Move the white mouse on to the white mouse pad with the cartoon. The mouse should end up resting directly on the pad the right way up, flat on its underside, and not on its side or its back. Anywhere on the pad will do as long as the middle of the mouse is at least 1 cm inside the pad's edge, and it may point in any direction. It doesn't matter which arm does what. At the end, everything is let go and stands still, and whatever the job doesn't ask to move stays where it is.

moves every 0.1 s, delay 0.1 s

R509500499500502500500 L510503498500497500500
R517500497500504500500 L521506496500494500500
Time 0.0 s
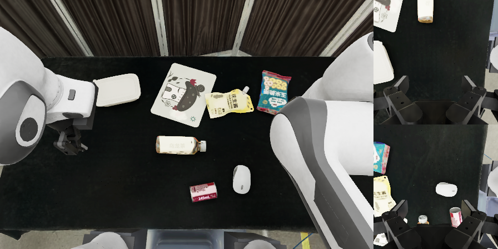C569 R563640289500600498497498400085e556555172 L437639296502600501498501400085e431556177

R531500495500509500500 L540511493500487500500
R544500492500513500500 L557517489500481500500
R548500491500516499500 L573523485500477500500
R547501490500518499500 L581527483500474500500
R537501491499515499500 L585530482501473499500
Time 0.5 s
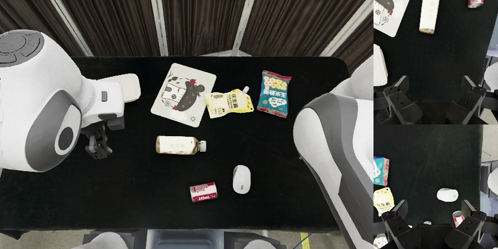C569 R574640287499600498485498401085e555555172 L453642294501600500515500401085e434556177

R530501492499513499500 L585531483501473499500
R519501495499509498500 L584533484500472499500
R511501496499506498500 L584534485499472499500
R506501498499503498500 L585536485499472499500
R505501498 L586536486498472499500
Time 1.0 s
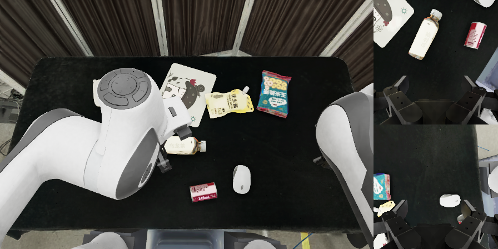C569 R582640286499600498474498403085e553556172 L483652287500600502546502411085e438555180

R505501498 L588536487498472498500
R505501498 L590537487497472498500
R504501498 L589540488497472497500
R503501499 L588542489496472497500
R502501499 L585547490496472497500
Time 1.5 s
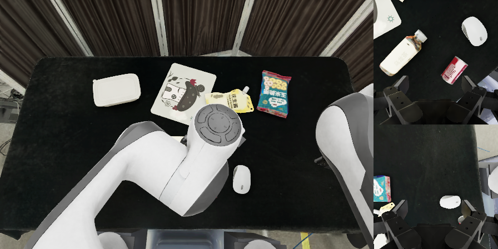C569 R582640285500600498473498404085e553556172 L513664280498600504572504431085e446551194

L578547492496474498500
L564537494495480496500
L559537494493480494500
L544529497493484494500
L546538494494481495500
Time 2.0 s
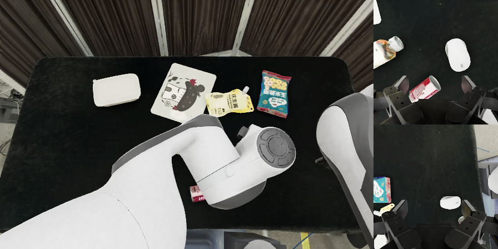C569 R583640285500600498472498404085e553556172 L535677277496600506587506452085e452550223

L543544491494479495500
L540550489495476497500
L530548489495479498500
L521542493496482499500
L514529498498488499500
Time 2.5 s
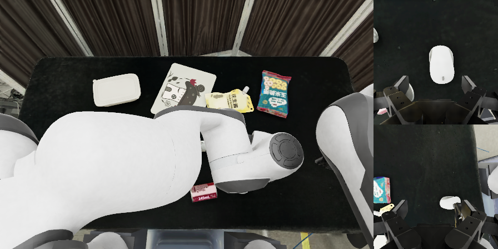C569 R583640285500600498472498404085e553555172 L546690275499600502597501474085e455557247

L509517501499493499500
L507508501500496499500
L506504501
L506503500
L505504500
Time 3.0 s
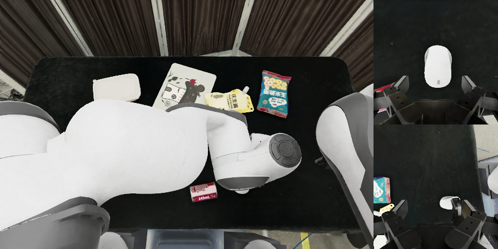C569 R583640285500600498472498404085e553555172 L548695274499600500598501481085e458561252

L504504499
L503504499
L501503500
L501502501
hold
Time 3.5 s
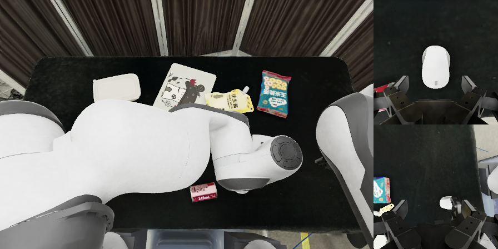C569 R583640285500600498472498404085e553555172 L549696274500600500598500483085e459562253

hold
hold
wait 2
L500509499
L500520499
L500528499
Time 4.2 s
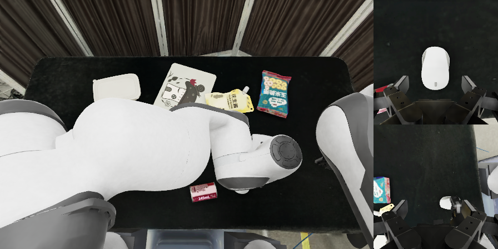C569 R583640285500600498472498404085e553555172 L549697275500600501598500482085e459562254

L500531498
L501529498
L502524499
L503518501
L503511501
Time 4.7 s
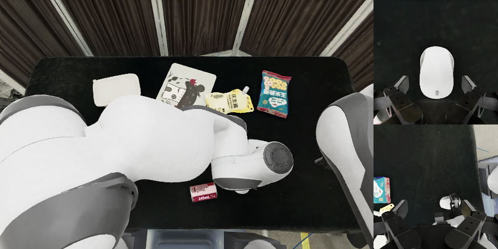C569 R583640285500600498472498404085e553555172 L548707274499600500598501482085e463567258

L503508502
L503508502
L502508502
L502510501
L502509501
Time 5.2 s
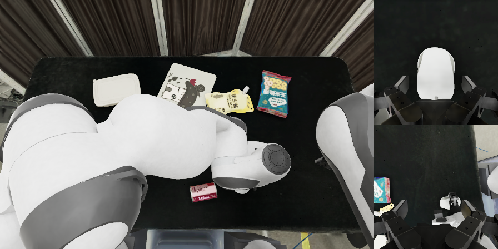C569 R583640285500600498472498404085e553555172 L549710274499600500598501482085e465569260

L502507501
L502503502
L502501502
L501500502
L501499502500500499460
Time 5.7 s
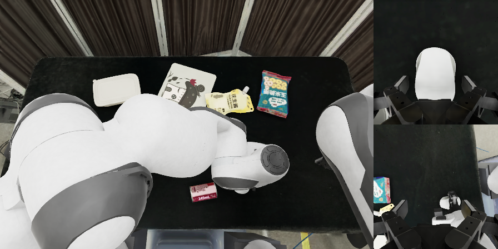C569 R583640285500600498472498404085e553555172 L549712274499600500598501482085e466570261

L501499502500500499460
L500500501500500500460
L500500501500500500460
L500500500500500500460
L499500500500500500460
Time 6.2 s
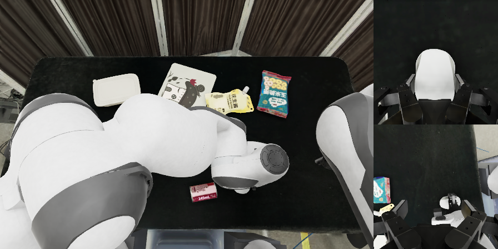C569 R583640285500600498472498404085e553555172 L549712274500600500598500482059e466570261

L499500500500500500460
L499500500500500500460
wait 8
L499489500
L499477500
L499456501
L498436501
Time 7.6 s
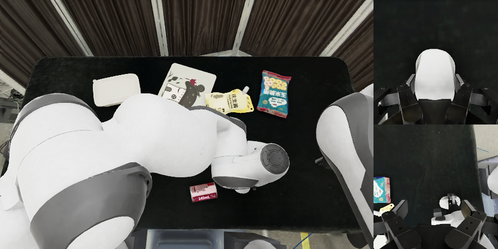C569 R583640285500600498472498404085e553555172 L550711275501600500599499483059e465569260

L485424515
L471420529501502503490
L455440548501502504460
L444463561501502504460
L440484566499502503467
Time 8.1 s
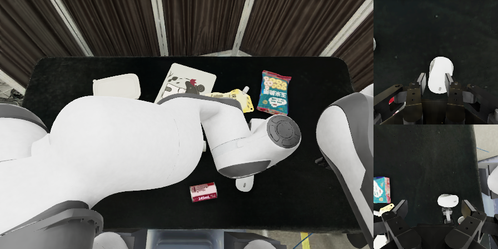C569 R583640285500600498472498404085e553555172 L548688287503600502599498484028e456559251

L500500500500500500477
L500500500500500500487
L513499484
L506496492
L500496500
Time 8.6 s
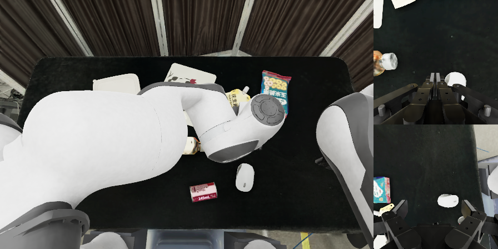C569 R583640285500600498472498404085e553555172 L542686296502600503599499484002e453558249

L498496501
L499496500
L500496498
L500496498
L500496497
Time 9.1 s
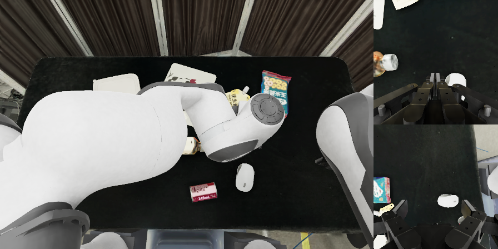C569 R583640285500600498472498404085e553555172 L541686296502600504599499484002e453558249

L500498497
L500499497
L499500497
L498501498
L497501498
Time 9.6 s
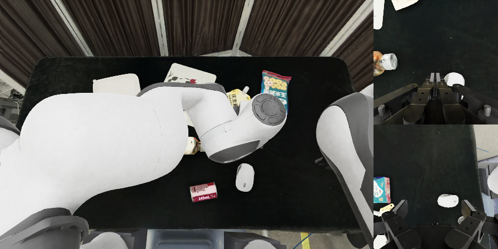C569 R583640285500600498472498404085e553555172 L542685296502600504599498485002e453557248

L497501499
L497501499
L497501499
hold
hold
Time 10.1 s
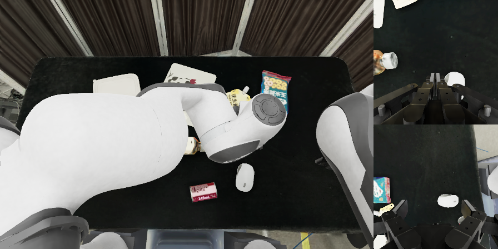C569 R583640285500600498472498404085e553555172 L541685296502600504599499485002e453557248

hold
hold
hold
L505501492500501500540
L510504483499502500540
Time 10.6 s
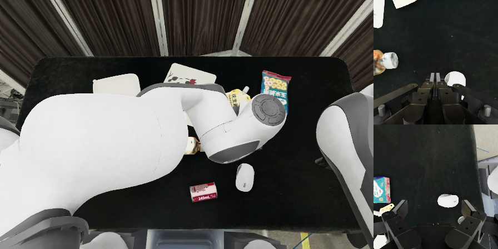C569 R583640285500600498472498404085e553555172 L541685295502600504599499484004e454557248

L519509467499504501540
L527513455498505501540
L529518452498506501540
L529523455498505501540
L522527469498504501540
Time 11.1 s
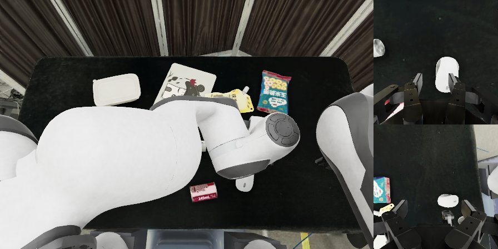C569 R583640285500600498472498404085e553555172 L547687283501600502597500477048e456558247

L516529482499502501532
L511524495499500500523
L511517502500499499514
L512511505
L513507506501498498500
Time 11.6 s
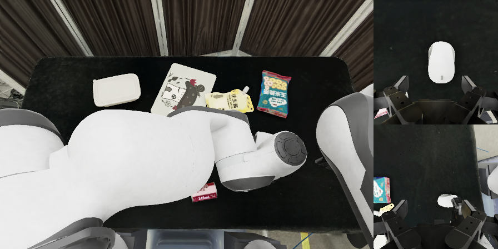C569 R583640285500600498472498404085e553555172 L549693275498600499596502472085e460560249

L514506505501498498500
L513506504501498498500
L512506503
L508505501
L505504501
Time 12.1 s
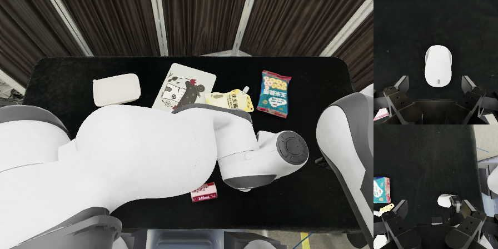C569 R583640285500600498472498404085e553555172 L551694276499600500596501473085e461561251

L502501501
hold
L499498500
L498497500
L498498499
L498498499
L498498500
L498498500
L498498500
L498498500
L498498500
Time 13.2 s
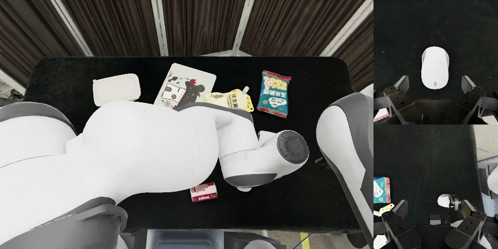C569 R583640285500600498472498404085e553555172 L553695276500600500597500474085e462562253

L497499499
L497500499
L497501498
L498501498
hold
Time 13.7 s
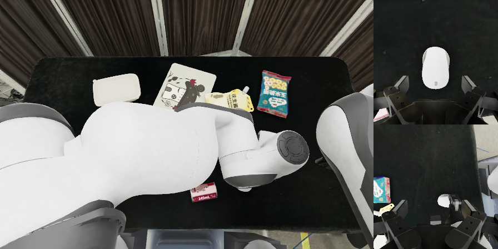C569 R583640285500600498472498404085e553555172 L552695276499600500597501474085e462562252

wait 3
L501510499
L501521499
L502530499
L503534499
L504534498
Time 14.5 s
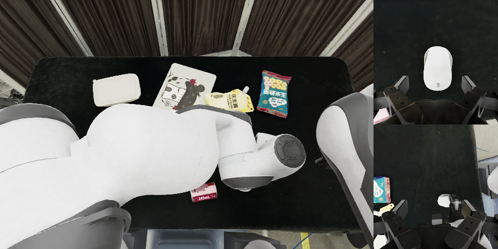C569 R583640285500600498472498404085e553555172 L551699276499600501597501474085e463563252

L505531499
L506526500
L507520502
L507516502
L508515503
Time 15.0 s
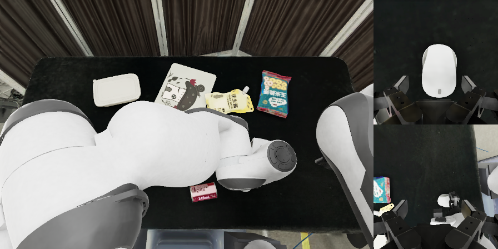C569 R583640285500600498472498404085e553555172 L550707275499600500597501474085e466567256

L508515503
L508516503
L509517503
L509515504
L509512504
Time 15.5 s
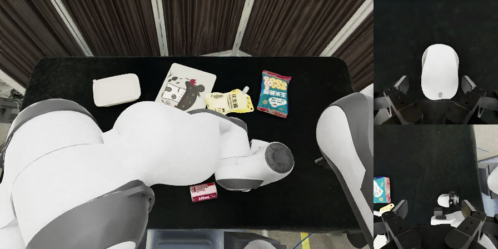C569 R583640285500600498472498404085e553555172 L550710275499600500597501474085e467568257

L509510504
L509508504
L508507504500500499460
L508507503500500499460
L507507503500500499460
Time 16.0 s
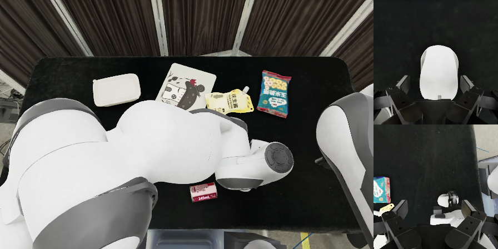C569 R583640285500600498472498404085e553555172 L551711275499600501597501474075e468569258

L505506501499500499460
L503504501499500500460
L500501500499500500460
L499501499499500500460
L499501499499500500460
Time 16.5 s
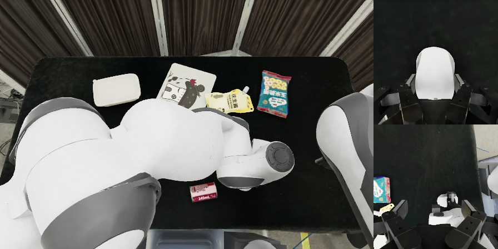C569 R583640285500600498472498404085e553555172 L552711276500600501597500474058e469570259

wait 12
L499489499
L499478499
L498456500
L496436501
L484421517502502502490
L473414531504502503490
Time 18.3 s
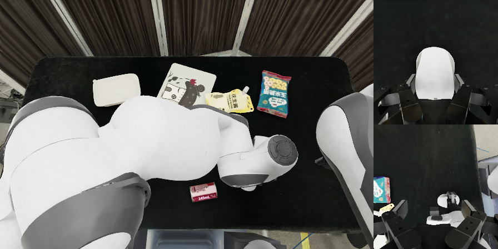C569 R583640285500600498472498404085e553555172 L554704276502600497597497476058e465567257

L456432550504502503490
L445453562503502504490
L438475568502503504490
L437489568500503503490
L441495567499502502490
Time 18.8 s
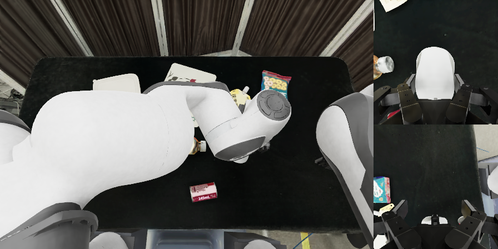C569 R583640285500600498472498404085e553555172 L542685299502600501597499476058e454558250

L445494567499502502490
L451492568
L454491569499503501490
L456492570498503501490
L456493571498503501490
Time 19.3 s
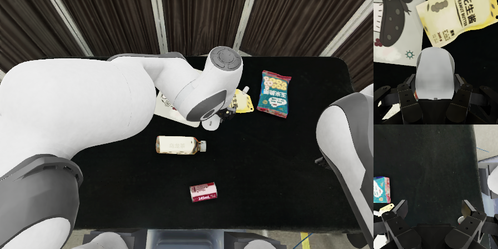C569 R583640285500600498472498404085e553555172 L520685327501600502597500477058e448560256

L458495570498503501490
L461497568498503501490
L468508559499503501490
L474518551499503501490
L484528535499504501490
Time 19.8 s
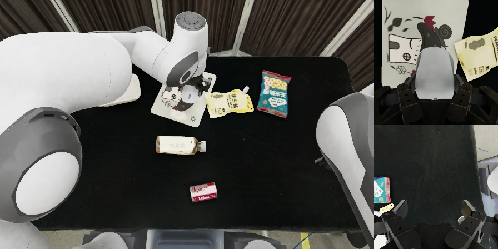C569 R583640285500600498472498404085e553555172 L503687353501600501597499477058e444567267

L492533523499504502490
L499530514500504501490
L504525510501504501490
L506515508502503501490
L505507508503503501490
